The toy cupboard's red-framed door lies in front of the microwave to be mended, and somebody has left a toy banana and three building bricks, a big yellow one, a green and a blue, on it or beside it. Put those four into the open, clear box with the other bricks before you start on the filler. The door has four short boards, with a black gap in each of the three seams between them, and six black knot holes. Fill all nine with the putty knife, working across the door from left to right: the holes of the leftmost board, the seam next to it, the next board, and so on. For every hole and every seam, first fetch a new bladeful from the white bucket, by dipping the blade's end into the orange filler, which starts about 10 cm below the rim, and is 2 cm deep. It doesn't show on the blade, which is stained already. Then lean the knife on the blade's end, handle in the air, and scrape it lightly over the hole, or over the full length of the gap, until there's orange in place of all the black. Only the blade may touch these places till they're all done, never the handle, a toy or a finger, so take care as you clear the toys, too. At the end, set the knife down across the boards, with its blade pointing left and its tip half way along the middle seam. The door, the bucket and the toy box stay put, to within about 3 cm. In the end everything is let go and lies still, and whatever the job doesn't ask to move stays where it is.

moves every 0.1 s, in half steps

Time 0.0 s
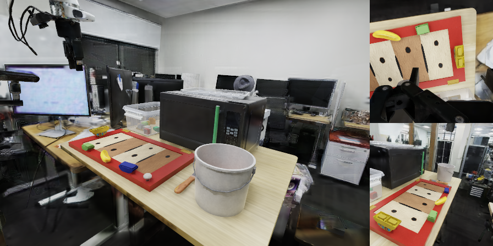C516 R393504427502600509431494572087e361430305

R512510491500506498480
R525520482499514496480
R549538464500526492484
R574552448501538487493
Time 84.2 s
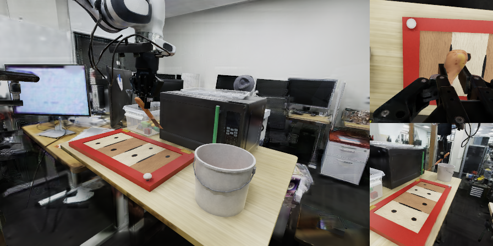C516 R462530397495599491416500555022e383431323

R365534600509504496490
R367534602509504496490
R370534603509504496490
R370534605509506496490
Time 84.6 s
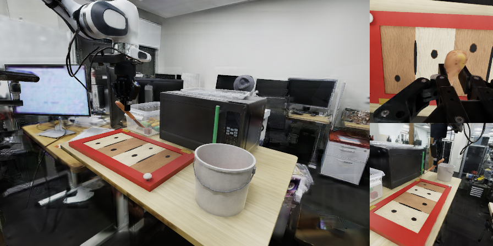C516 R441536412497600494417501555022e378431323

R370534605509506496490
R371534607510504498490
R371536611510504498490
R378548612508504498490
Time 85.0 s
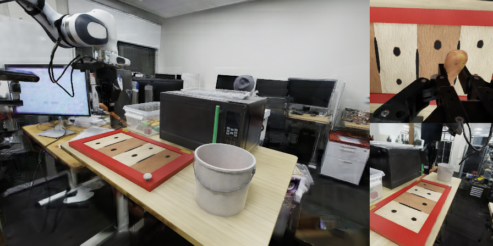C516 R420541427500600499417501556022e376431326

R384560611508504498490
R410580592506504499490
R433594577
R467596555
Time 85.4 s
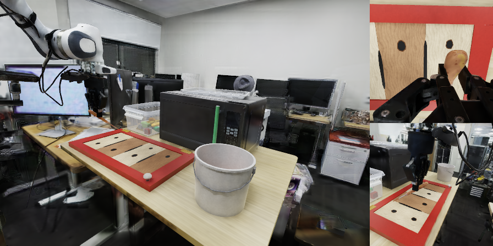C516 R404551438502600502418500557022e378433333

R487590540
R500572529
R503556524
R502534520
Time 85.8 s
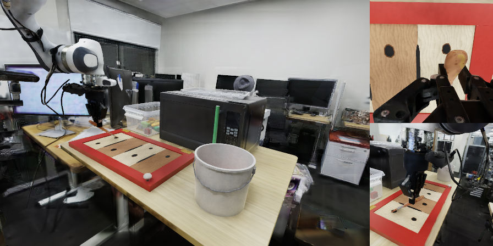C516 R403562440501600501418500557022e383436339

R504516518
R504506518
R504504516
R504504516
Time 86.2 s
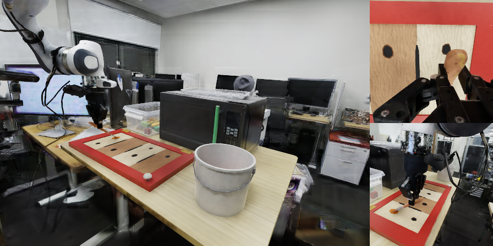C516 R403563440501600501418500557022e383436340

R504504516
R504504516
R501504514
R501502512
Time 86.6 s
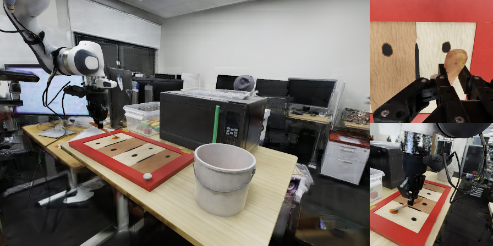C516 R403564441501600502418500558022e384437340

R500502508
R501502504
hold
hold
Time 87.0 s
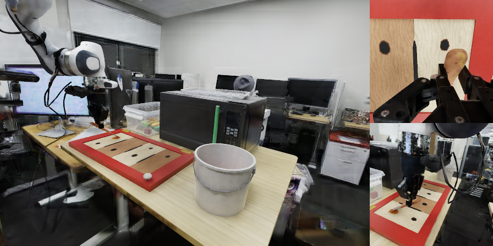C516 R403564443501600502418500558022e384437341

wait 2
R495500489
R490502482
R484504473
R480504466
R477502460
R474498457
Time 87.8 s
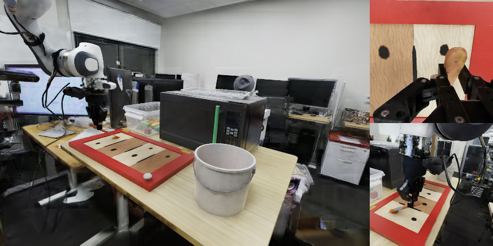C516 R402565441501600501418500557022e384437341

R473492455
R473488453
R473466453
R473444455
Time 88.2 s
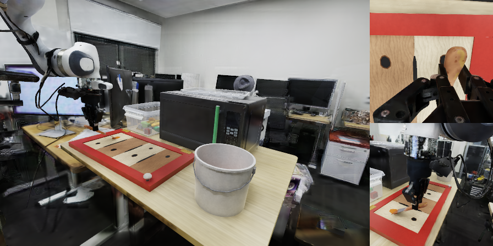C516 R399565437501600500418500558022e381436338

R488414458
R502390454
R539386436498498502490
R574390418495496503490
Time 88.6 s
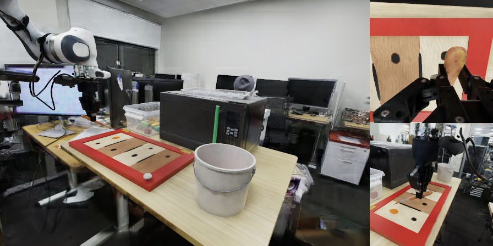C516 R401552433501600501419501558022e376432330

R608412399493496506490
R625430392492496508490
R629444389492496510490
R625450392492496512490
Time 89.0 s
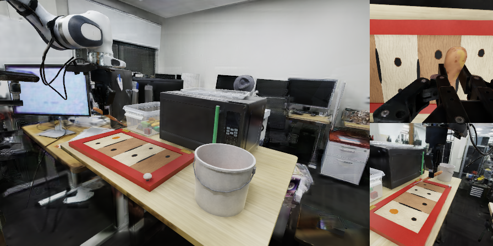C516 R422542419500600496419503558022e374431322

R622450394492496512490
R621448401492496512490
R621446403494496512490
R626446404492494510490
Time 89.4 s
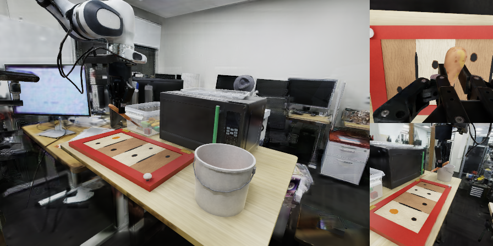C516 R443535403495600492419501558022e376430320

R628448403492494510490
R631452407492494510490
R633456410492494510490
R636456414490494510490
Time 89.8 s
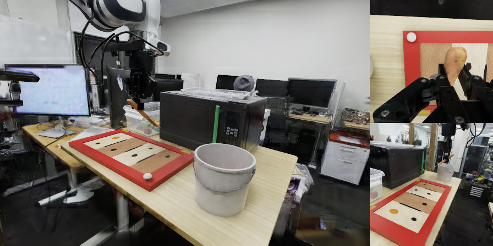C516 R463528387493599487419501558022e381431320

R637456416490494510490
R639456417491494512490
R639456417491494512490
R641456417492492512490
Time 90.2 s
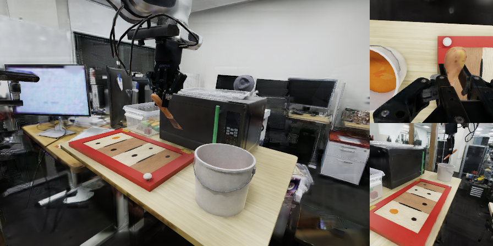C516 R484522373489598482419502558022e392433323

R643456418492492512490
R643456418492494512490
R642466423492494512490
R639476427492494512490
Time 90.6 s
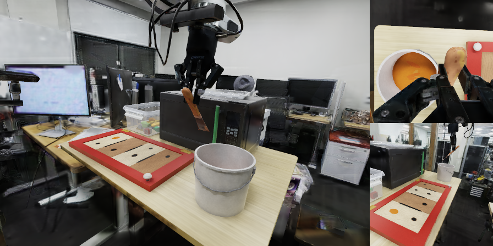C516 R503517360486596478418502558022e403438326

R623510443494494510490
R605540458496494509490
R575582477498492509490
R553610490499492506490
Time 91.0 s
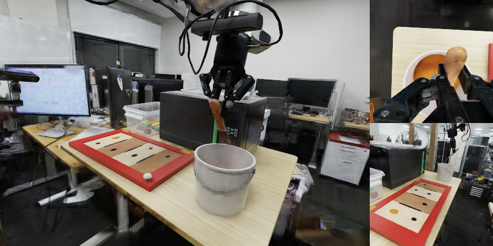C516 R518522350483595474418501558022e417447330

R533626503501494504490
R525632509502494502490
R512618509504494501490
R504604509504496499490
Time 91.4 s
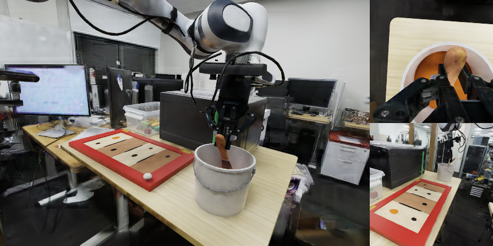C516 R523545350481594472417501556022e425454333

R500574508506498499490
R498552509506498499490
R496524509506498499490
R494508510506500499490
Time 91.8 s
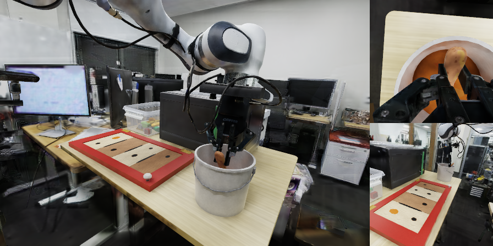C516 R524554350481594471417500555022e427457334

R494498510506500499490
R494496510506500499490
R494496510506500499490
R494496510506500499490
R494496508506500499490
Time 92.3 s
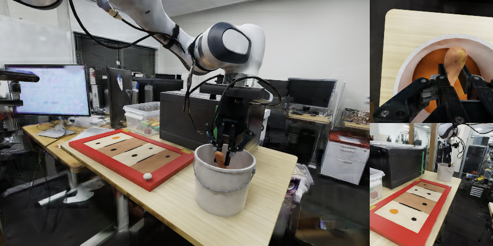C516 R524554351482594471417501555022e427457334

R493496506
R492496502
R492496500
R494498499
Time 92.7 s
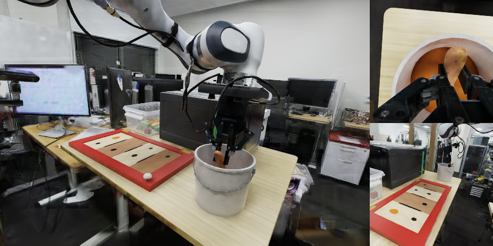C516 R523554351482595473417500555022e426456333

hold
hold
hold
hold
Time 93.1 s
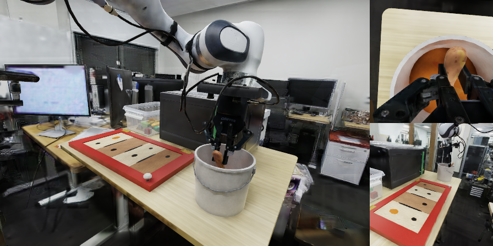C516 R523554352482595474417500555022e426455333

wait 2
R502482500
R502464500
R499426496
R497394495
R494356491
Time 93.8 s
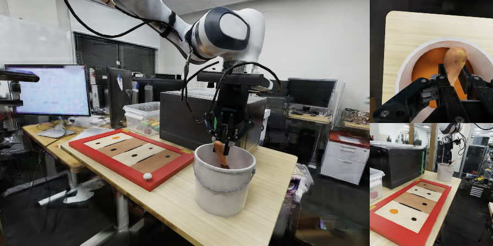C516 R523545352483595475417500556022e424452332

R491332490
R477338497
R464354504
R435396523500496502490
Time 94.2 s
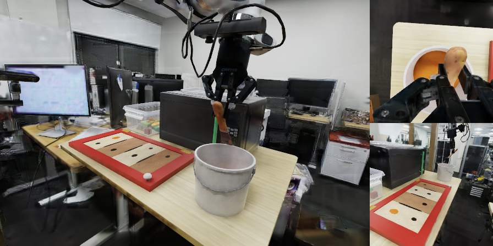C516 R519521352484596476417500556022e418447329

R411432541
R378476559500498502490
R352508569500502502490
R335528570502502500490
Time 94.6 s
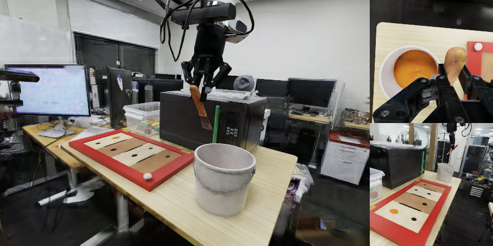C516 R504516362483596477416499555022e407440328

R333538569503502495490
R332540565505502495490
R332540563505504495490
R336538562505504495490
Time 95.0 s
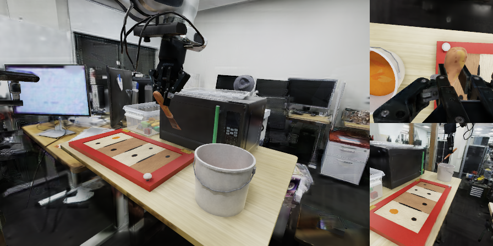C516 R483522374484596479416499555022e394434325

R340536561506504492490
R342536563506504492490
R344536562506504492490
R346534564506502492490
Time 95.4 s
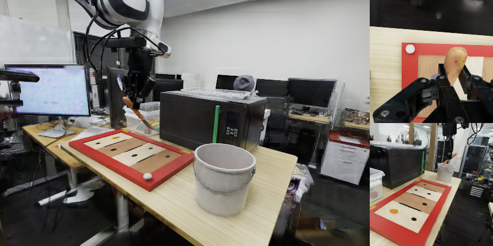C516 R455529387487597482417499556022e380431320

R351534565507502494490
R351532567507504494490
R353532568507504494490
R356532572507504494490
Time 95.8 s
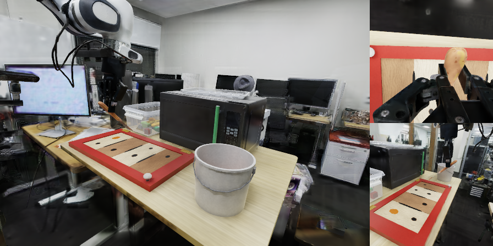C516 R431535399489598485417499556022e372430317

R356530572507502494490
R357530574507502494490
R357530576507504494490
R363538574505504497490
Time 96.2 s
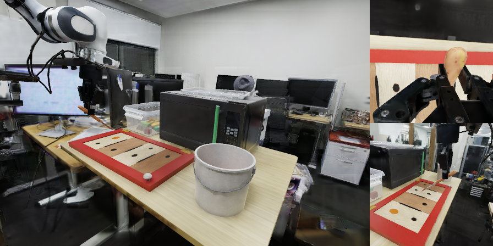C516 R408541410492599488417500556022e368430317

R369546573505504497490
R397568562
R422586553
R457590536
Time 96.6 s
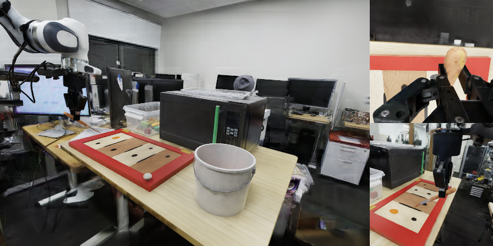C516 R391550418494599491418500557023e368430321

R481586527
R496570519
R504554518
R504532516
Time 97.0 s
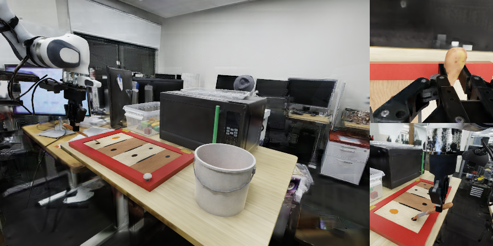C516 R389561419492599491419499558023e372432327

R503516514
R503504514
R505500511
R505498511
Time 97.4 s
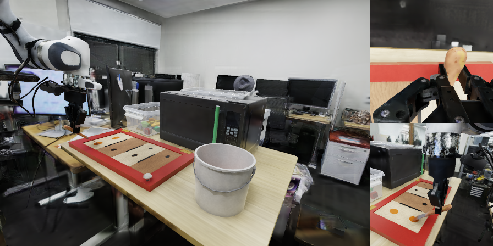C516 R389562419491599491419498558023e373432328

R505498511
R503498512
R501498512
R502500510
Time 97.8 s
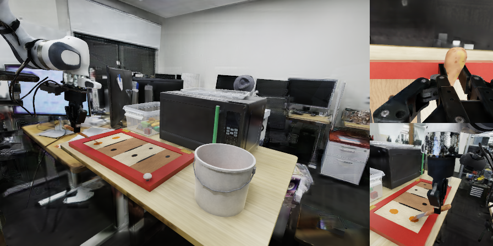C516 R389562420493599490418500558023e373432328

R501500506
hold
hold
hold
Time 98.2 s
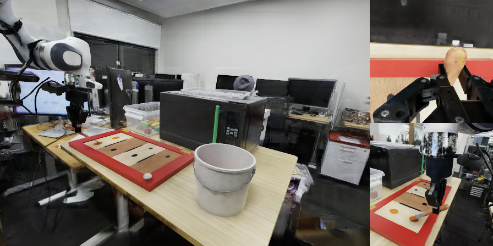C516 R389562421493599491418499558023e374432330

R501498496
R499498496
R499498496
R499498496
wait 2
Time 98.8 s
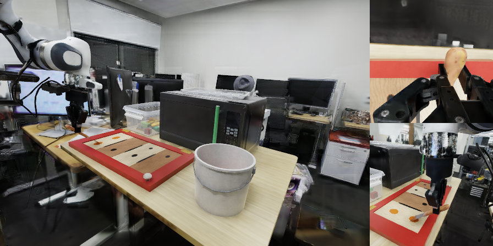C516 R389562421492599490418500558023e374432330

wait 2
R496500491
R490500484502500500490
R484500475
R480500468
R477500462
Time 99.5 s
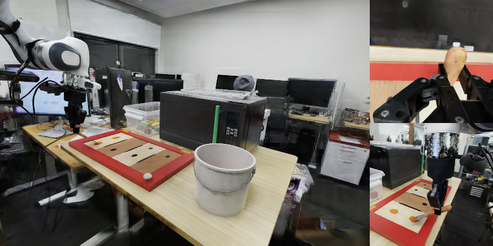C516 R388563420493599489418500557023e373432329

R476498458
R474482459
R475466461
R486434464
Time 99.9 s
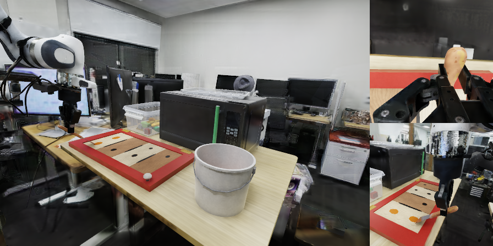C516 R385560416493599489418501558023e370431324

R496408466
R533398458502498502490
R567396450501498504490
R604414442499498506490
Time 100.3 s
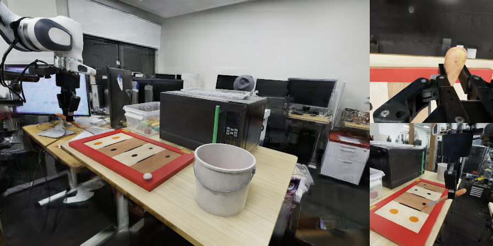C516 R389548411494599488418502558023e365430315

R630432433498498509490
R648450429496498509490
R654460428495496507490
R654464430494496508490
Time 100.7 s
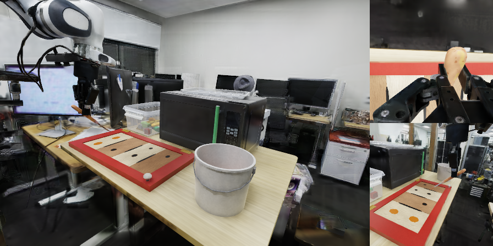C516 R411538400491598485419501558023e365430310

R651464433494494508490
R652464437494494508490
R655466440494494508490
R657468442492494508490
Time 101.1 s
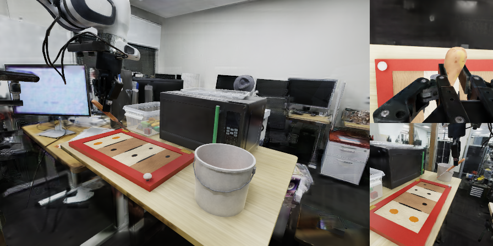C516 R437531386488598481419501558023e370430312

R657470444492494510490
R660472445492494510490
R662472447492494510490
R662472447492494510490
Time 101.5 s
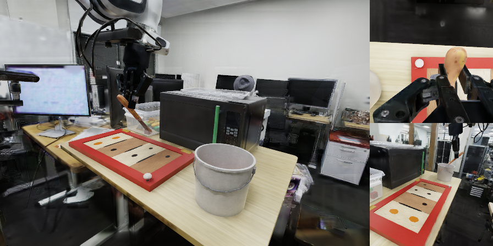C516 R457525376486596477418502558023e378430316

R665470448494494510490
R665470448494494510490
R667470448494494510490
R669470449492494510490
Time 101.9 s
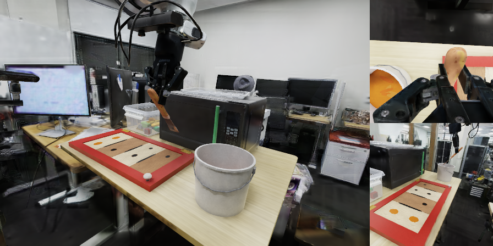C516 R483519363483595473418502558023e393434323

R673472450492494510490
R672482455494494510490
R672492455494494510490
R652524465496494509490
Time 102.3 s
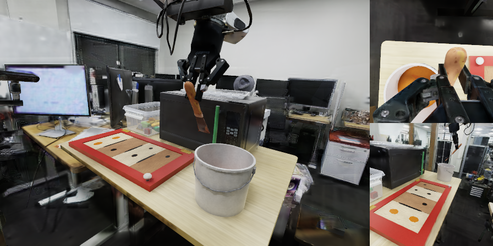C516 R506514353480593468418502558023e410442330

R636554475498492509490
R603598493499492506490
R577628503499492504490
R553646515503494503490
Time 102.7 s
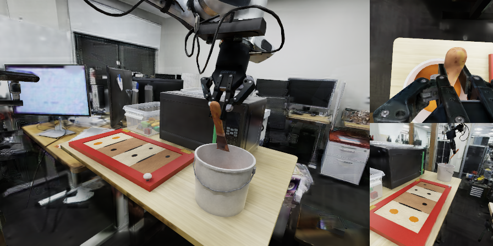C516 R518526349476591465418501557023e423453334

R539654520504494499490
R529640518506494499490
R518626516508496498490
R510598516508498498490
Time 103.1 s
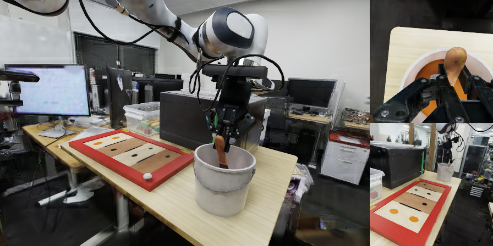C516 R522546349476590463417500555023e428459336

R506576517507500496490
R504550518507500496490
R502532518509500496490
R502522518510498498490
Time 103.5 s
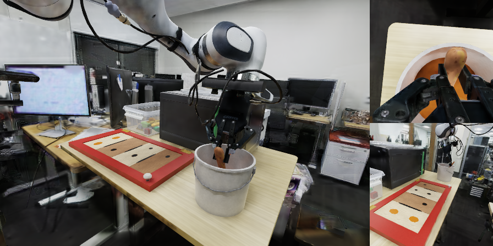C516 R523551349476590463417501555023e429460337

R502518518510498498490
R502518518510498498490
R502518518510498498490
R499516515508500498490
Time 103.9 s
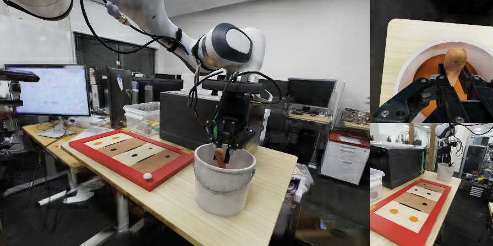C516 R523553351478591464416501555023e429460337

R498510509506500501490
R497504503
hold
hold
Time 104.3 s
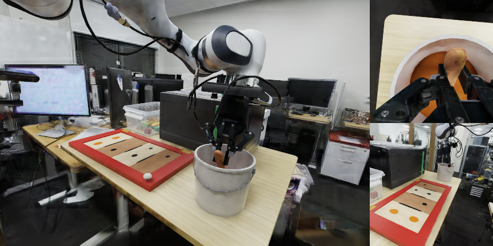C516 R523554351477591466417500555023e430460336

R498496500
R498496500
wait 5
R498482498
R497464497
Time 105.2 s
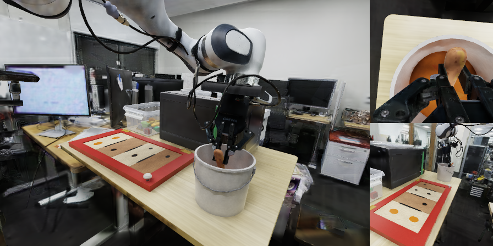C516 R523553352478592467416499555023e429460336

R497428495
R494396493
R492360492
R493336489
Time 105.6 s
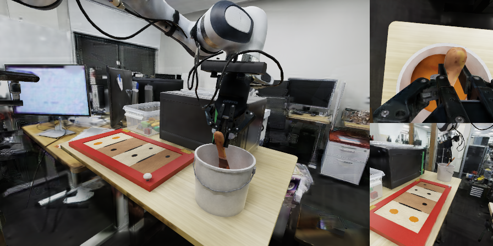C516 R522539351478592468416499555023e426456334

R484340500498502500490
R474356510
R450398534500500498490
R431434557500500498490
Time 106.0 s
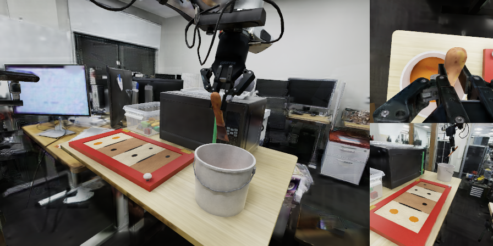C516 R517518354479593469416499554023e420450333

R402480582502502498490
R376512596503504497490
R363534601505506495490
R359542600505506493490
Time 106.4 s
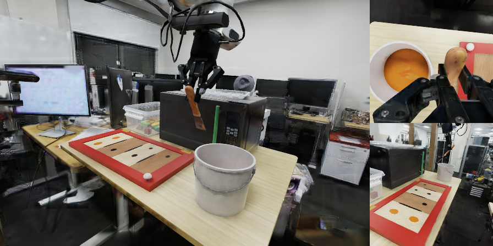C516 R501518370480594472416498554023e410443333

R358544596506506492490
R359544594506506492490
R363544593508508490490
R365542592508508490490
